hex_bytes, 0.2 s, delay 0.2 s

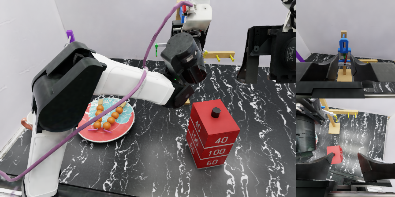R 245 246 343, -4 54 84, 100 1 5, 90. L 101 244 547, 1 -28 96, 100 -1 -1, 40. Camera 552, -1 68 73, 100 2 0

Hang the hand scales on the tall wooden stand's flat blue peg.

8008008008008008000137ED7F28358258107FBB96
